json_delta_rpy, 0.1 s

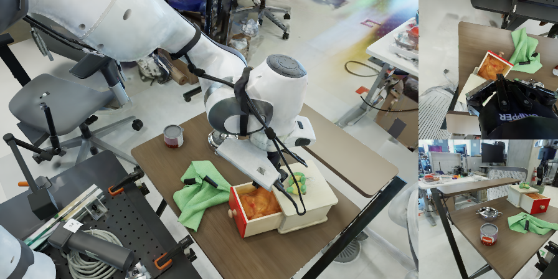R 563 -137 176, -2 1 -100, -21 98 1, 5. Camera 224 -409 806, 38 54 -75, 82 -57 0

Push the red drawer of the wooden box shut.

{"arm": {"position": {"x": -11.1, "y": 3.4, "z": -7.2}, "rotation": {"roll": 0.0, "pitch": 0.0, "yaw": -2.8}, "grip": 0.03}}
